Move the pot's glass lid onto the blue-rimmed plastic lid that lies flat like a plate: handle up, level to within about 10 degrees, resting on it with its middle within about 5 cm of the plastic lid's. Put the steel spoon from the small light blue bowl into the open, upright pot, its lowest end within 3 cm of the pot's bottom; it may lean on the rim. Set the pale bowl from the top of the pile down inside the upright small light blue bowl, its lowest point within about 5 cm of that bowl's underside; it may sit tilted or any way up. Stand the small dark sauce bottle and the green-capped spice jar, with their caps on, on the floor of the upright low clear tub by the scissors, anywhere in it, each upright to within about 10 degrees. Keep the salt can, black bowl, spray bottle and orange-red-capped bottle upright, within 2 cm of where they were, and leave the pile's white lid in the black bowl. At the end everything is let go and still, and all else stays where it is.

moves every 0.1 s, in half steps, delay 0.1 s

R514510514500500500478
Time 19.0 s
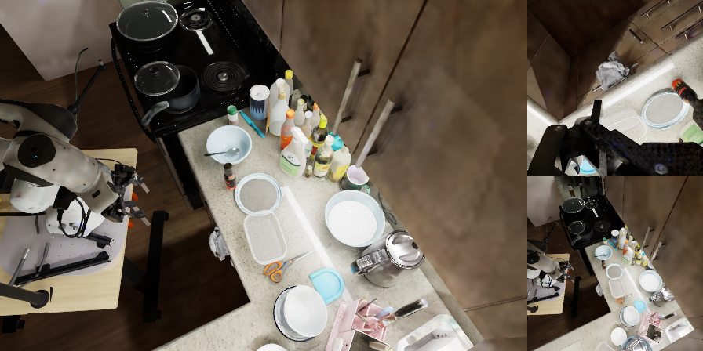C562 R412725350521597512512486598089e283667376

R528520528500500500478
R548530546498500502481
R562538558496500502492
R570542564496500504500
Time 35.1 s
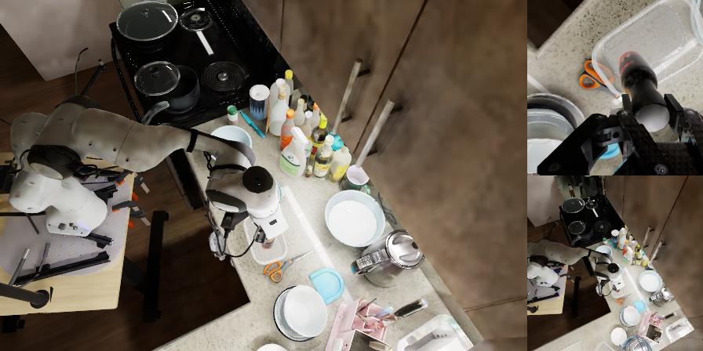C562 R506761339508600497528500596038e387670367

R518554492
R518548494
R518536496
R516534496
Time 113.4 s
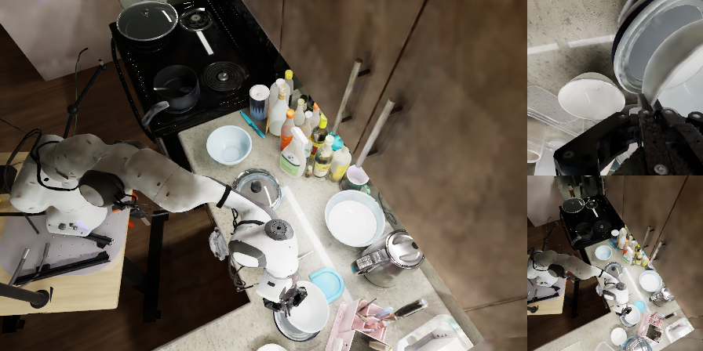C562 R521768279510589455597501524006e406696360

R446364502498494504495
R438366504498492504495
R432374516498492504495
R430382526498492504495
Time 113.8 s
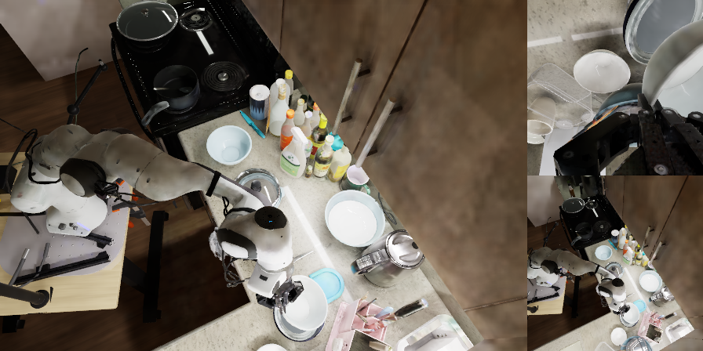C562 R515747280511589456596501527006e399684362

R430404544498492504495
R434424556498492504495
R438450570498494502495
R440470576498494502495
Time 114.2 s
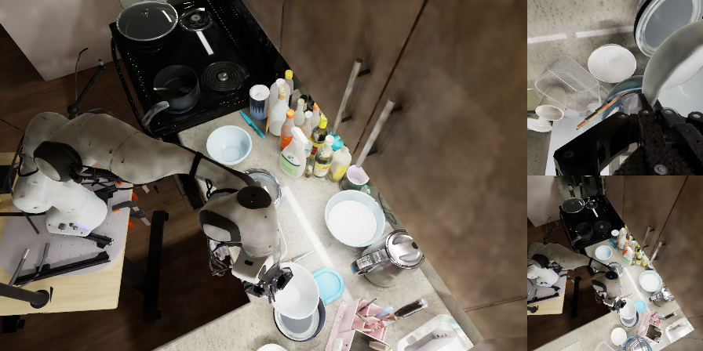C562 R507735287512589456595502531006e390672367

R446488580
R452498582496496498495
R458506580496496496495
R464508578496496494495
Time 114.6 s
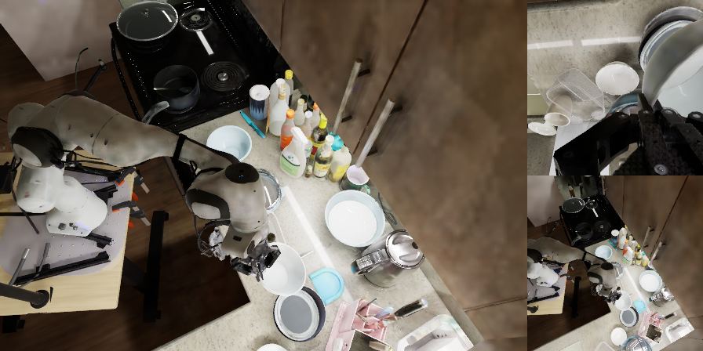C562 R500734300510590457594505533006e381665372

R468510576496498492495
R470508572496498492495
R472508572496498492495
R474506572496496492495
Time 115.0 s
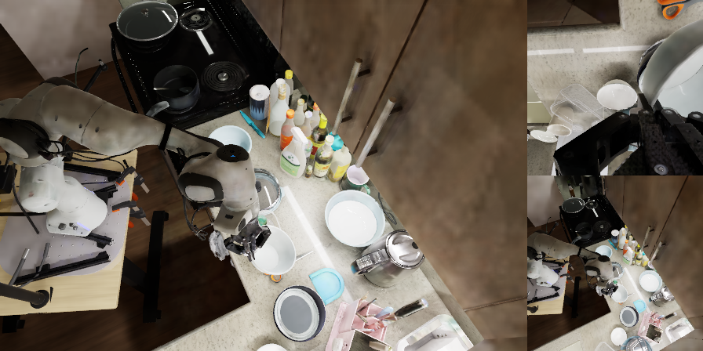C562 R494738314510590457594506534006e373659375

R476506572496496490495
R478504574498496490495
R480504576498496490495
R480504576498496490495
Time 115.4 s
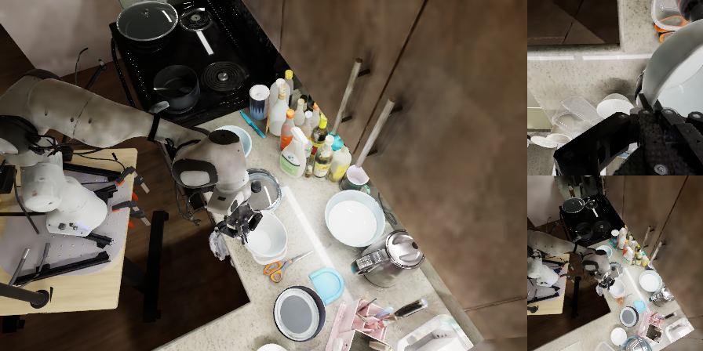C562 R488742329511589457593506537006e366656376

R482504576498498490495
R482504576498498490495
R484504574498498490495
R484504574498498490495
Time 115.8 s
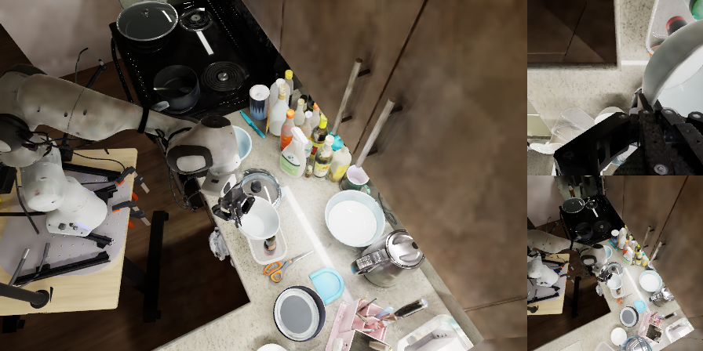C562 R483746343512589457592506538006e360654377

R484502572498498492495
R484502572498498492495
R482502572498498492495
R482502572498500492495
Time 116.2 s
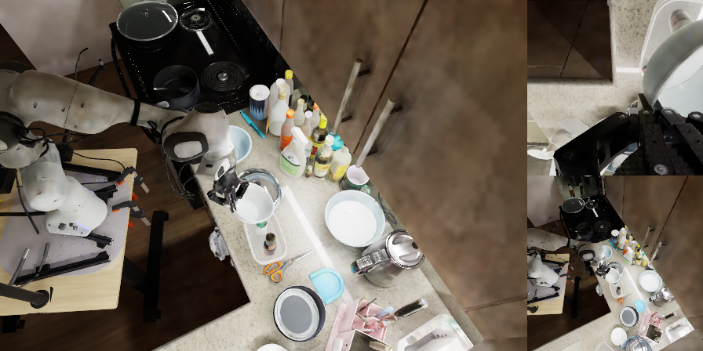C562 R479749356514589457591505541006e356652377

R482502572498500492495
R482502572498500494495
R482502572498500494495
R482502572498500494495
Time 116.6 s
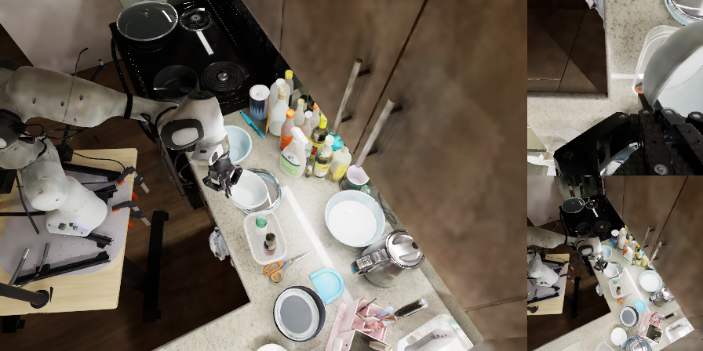C562 R474752370516589458590504543006e353652378

R482502572498502494495
R482502570496502494495
R484502570496502494495
R486502572496500494495
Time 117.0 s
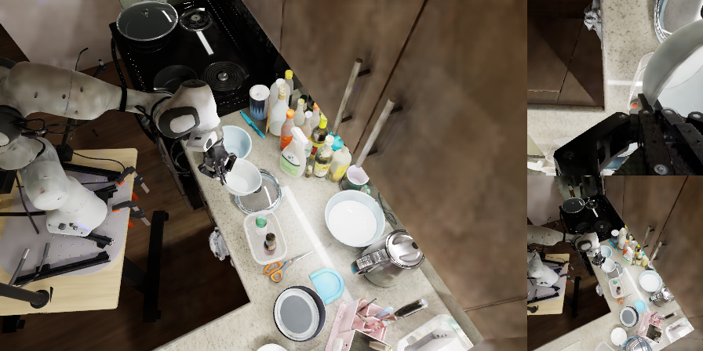C562 R470755382516589458589504544006e351651379

R488502572
R488502574
R488504574498502496495
R490506574
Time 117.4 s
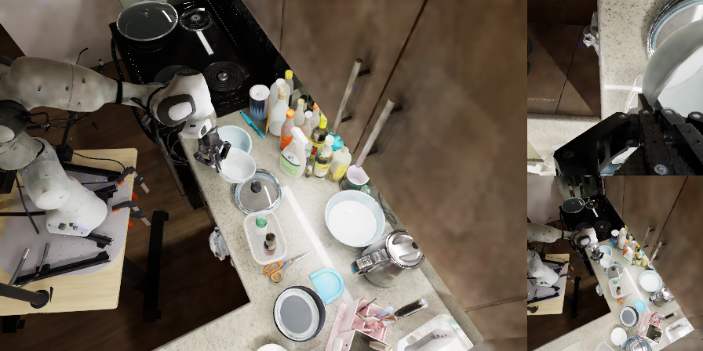C562 R465758395518589458589504546006e351651381

R490508576500502496495
R492510578500502496495
R494514582
R494516584500502498495
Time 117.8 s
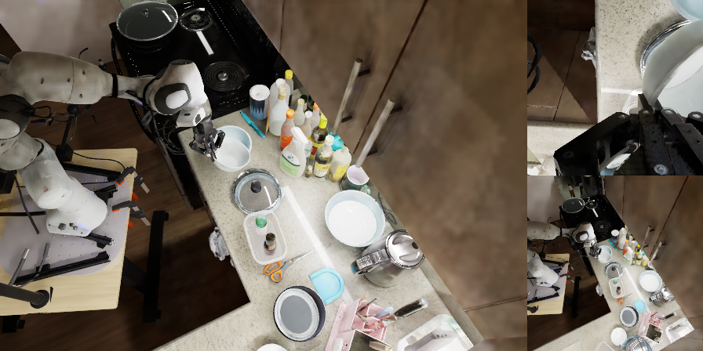C562 R459761409520589458587504549006e350651383

R496518584
R498518582
R508512560
R514508554502506498495
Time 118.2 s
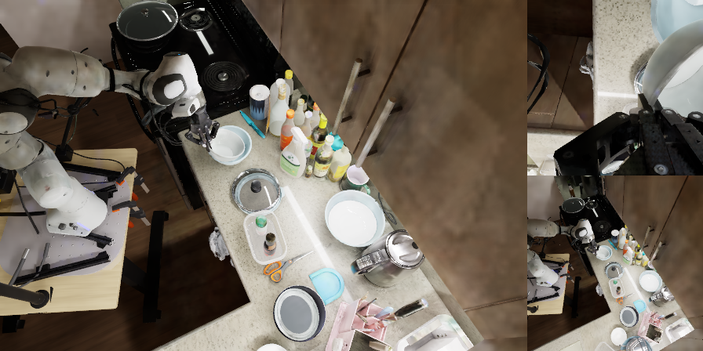C562 R454764419521588458586504550006e351652386

R518504548502506498495
R522502540502506498495
R522502542502506498495
R522502540502506500495
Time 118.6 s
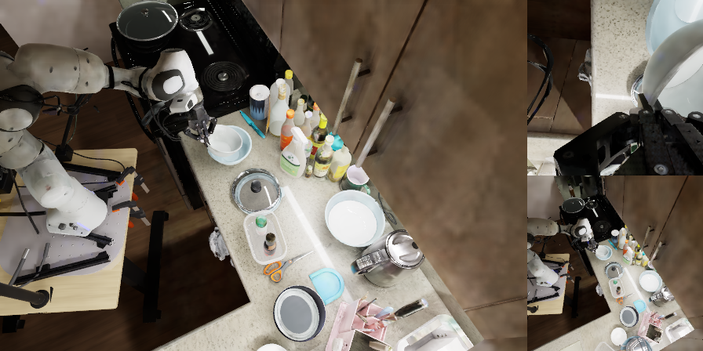C562 R452765425522588458586503551006e352652388

R522500538502508500495
R522500534500508500495
R524500532500508500495
R524500532502506500495
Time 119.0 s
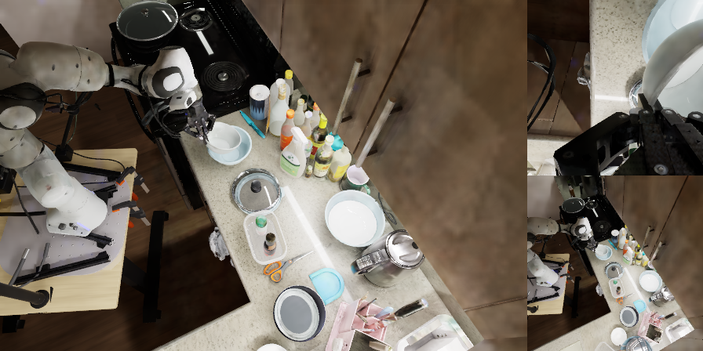C562 R451766428522588458586503552006e352652389

R524500532502506500495
R524500532502508498495
R524500528502508498495
R526498524502508500495
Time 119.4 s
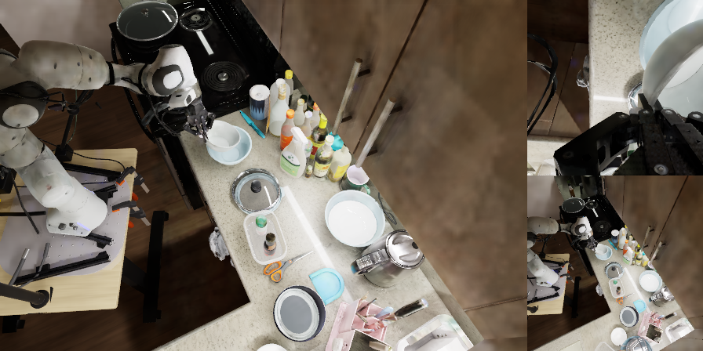C562 R450767430522588458585503552006e353653390

R528496518502508500495
R530496516502508500495
R530496514502508500495
R528496514502508500495
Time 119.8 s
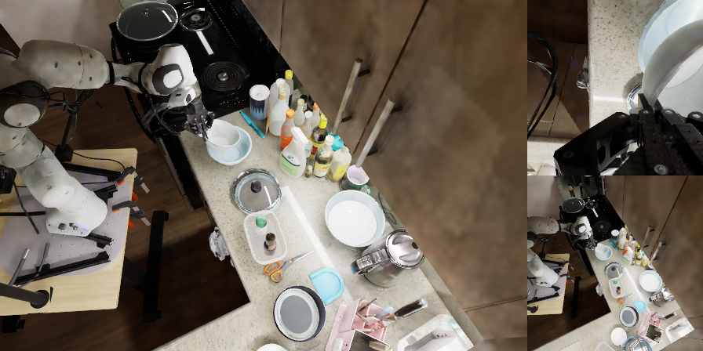C562 R450767431521588458586503551006e353653391

R528496512502506498495
R526494510
R518494504
R510494500
